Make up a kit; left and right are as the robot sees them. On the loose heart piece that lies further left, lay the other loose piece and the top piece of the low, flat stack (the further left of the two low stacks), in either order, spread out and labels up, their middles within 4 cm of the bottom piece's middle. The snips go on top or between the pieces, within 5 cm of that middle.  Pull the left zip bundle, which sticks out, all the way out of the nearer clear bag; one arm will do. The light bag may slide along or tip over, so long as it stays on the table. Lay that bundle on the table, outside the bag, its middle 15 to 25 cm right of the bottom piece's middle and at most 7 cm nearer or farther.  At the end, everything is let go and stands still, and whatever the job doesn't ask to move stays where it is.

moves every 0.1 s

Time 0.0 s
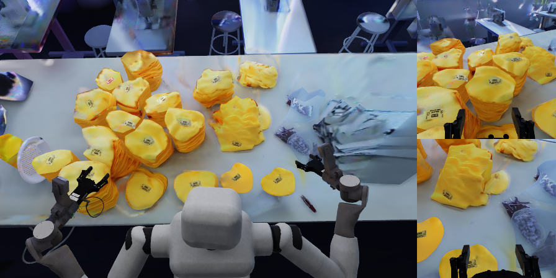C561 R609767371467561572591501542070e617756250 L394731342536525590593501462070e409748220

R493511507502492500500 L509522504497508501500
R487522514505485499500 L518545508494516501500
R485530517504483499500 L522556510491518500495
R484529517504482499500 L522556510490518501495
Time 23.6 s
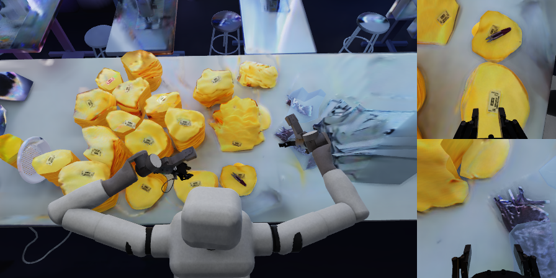C561 R607804414483588545593499537066e627731305 L480775358554582519532500405029e376721300

R553498540501511502505
R532499525500507501500
R510497510501503500500
R498499501
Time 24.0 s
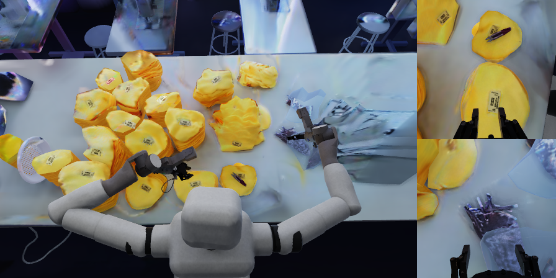C561 R618804421486587546596500529070e624733311 L480775358554582519532500405029e376721300

hold
hold
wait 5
R502504519500501498500
R504508537500502496500
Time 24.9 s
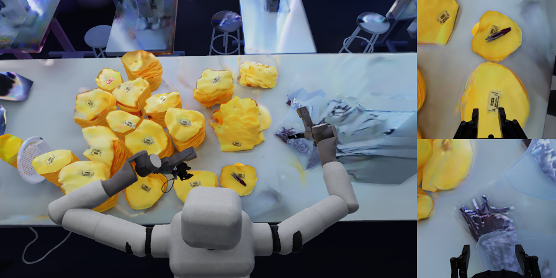C561 R619805425489588547596498528070e621734315 L480775358554582519532500405029e376721300

R500510546501501496500
R501511545501501496500
R503519528500502497500
R502525513
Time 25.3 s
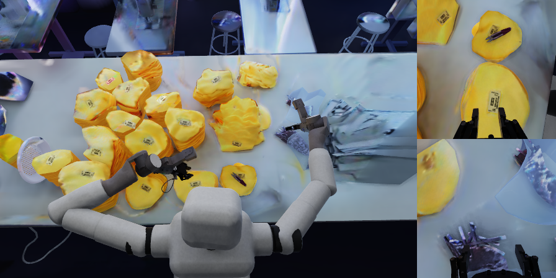C561 R620811440493587548596493527070e608736331 L480775358554582519532500405029e376721300

R505524495496497498500
R506519484494493496500
R507511482494491496500
R507508480494489497500
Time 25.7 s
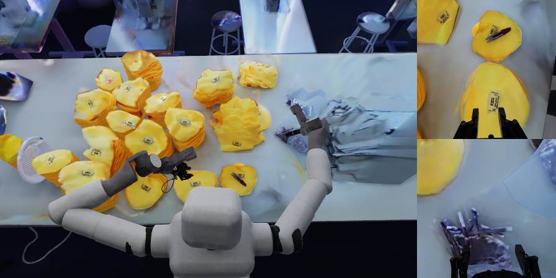C561 R622818434491591540592492537070e606737332 L480775358554582519532500405029e376721300

R507507483497489497500
R507507486499489498500
R504509488499491499500
R504509490499493499500
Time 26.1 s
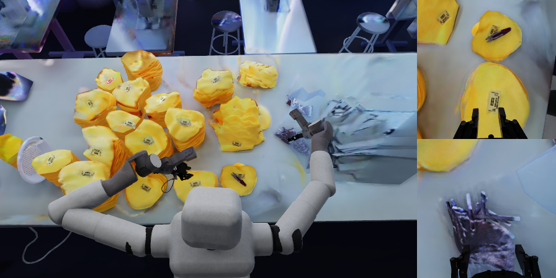C561 R623820429487592538586491550070e608736330 L480775358554582519532500405029e376721300

R503506493499496499500
R504504495
R503502497
R502502498
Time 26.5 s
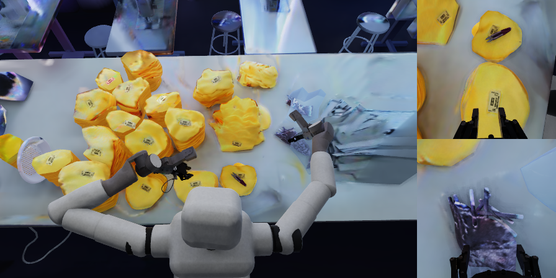C561 R623821428487592537585491552070e609737330 L480775358554582519532500405029e376721300

R502502498
R502501499
hold
hold
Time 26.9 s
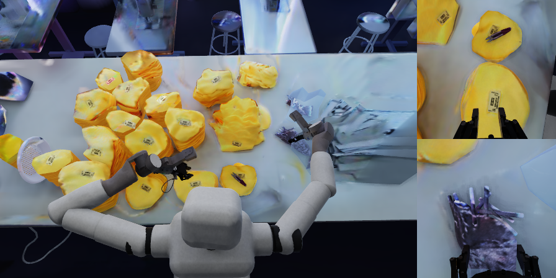C561 R624821428487592536585491552070e609737330 L480775358554582519532500405029e376721300

hold
hold
R499500500500500500495
R499500500500500500495
R499500500500500500490
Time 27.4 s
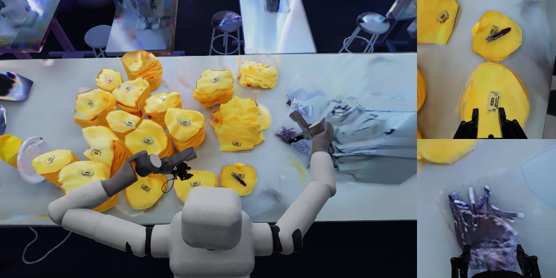C561 R624821428488592536585491552068e609737330 L480775358554582519532500405029e376721300

R499500500500500500490
R495499498500492499491
R490498495500484498493
R487499492500479496494
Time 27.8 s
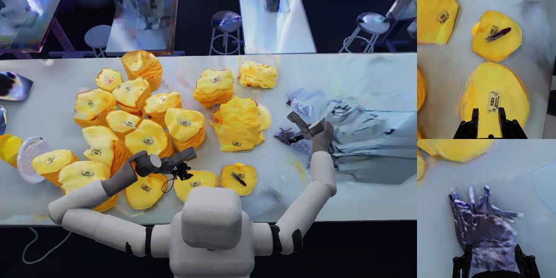C561 R622821427485592535578490561063e609736330 L480775358554582519532500405029e376721300

R485499490499476495495
R484500489498475494500
R483501490497475493500
R482502489496474492507
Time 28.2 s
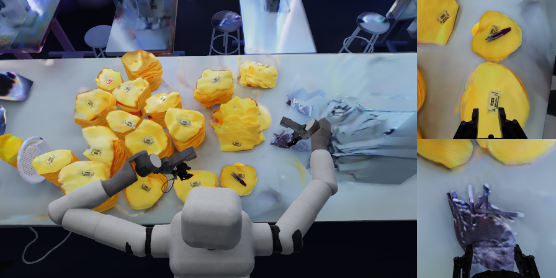C561 R615820424482595526547485587061e608734331 L480775358554582519532500405029e376721300

R481503489496474492500
R481503488495473493500
R481503487494473493500
R483503486495474494514
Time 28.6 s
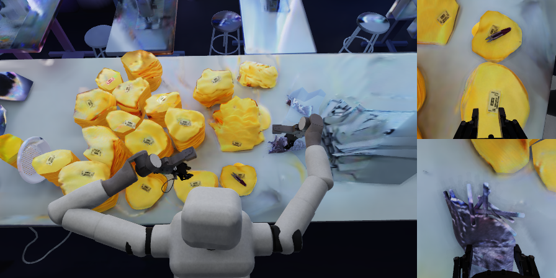C561 R608820419484598513510489599062e605732335 L480775358554582519532500405029e376721300

R484503485496474496500
R484503482495474499496
R484502481494474500493
R485501479495475501495
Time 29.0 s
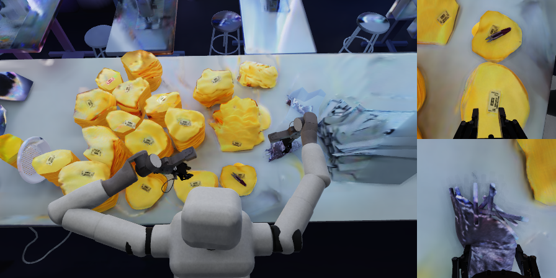C561 R603821413483599502477494597065e602732337 L480775358554582519532500405029e376721300

R485502476495475502500
R487502471495475502500
R488502469496477502500
R489501466497479501500
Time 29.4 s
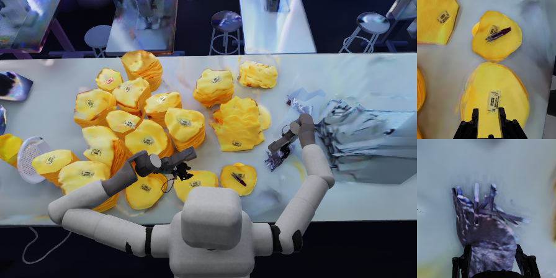C561 R596822401482598489442499581065e606730334 L480775358554582519532500405029e376721300

R491501465498481501500
R491501464498483501500
R492500464499484500500e520483485
R493500463499485500500e519482484
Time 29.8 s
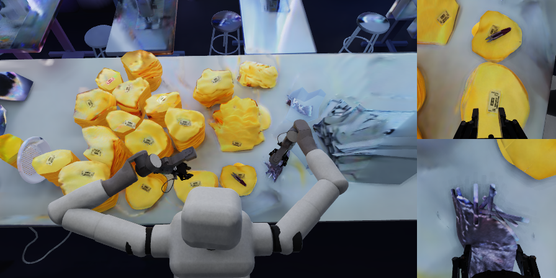C561 R592822388485598484424500565065e614726327 L480775358554582519532500405029e376721300

R495500462499486500500
R495500463500488500500
R494500462500489501500
R495500462499491501500
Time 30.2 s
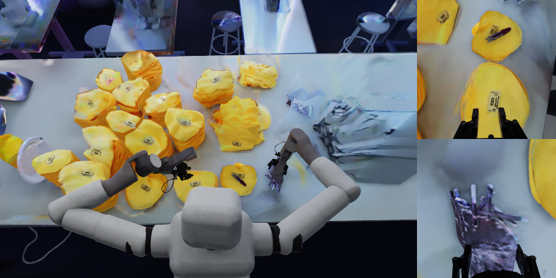C561 R589822374489598481414500552065e621723319 L480775358554582519532500405029e376721300

R496500462499491500500
R496500464499492500500
R496501466499493501500
R498501472500494500500
